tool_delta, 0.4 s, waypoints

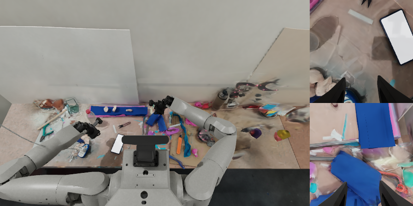R 9 1306 726, -51 85 9, 13 -2 99, 42. L -417 1267 522, 22 94 25, 74 0 -67, 42. Camera 1436, 0 85 52, 100 -1 0

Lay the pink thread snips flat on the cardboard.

R614446607524497461499 L500500500500500500502
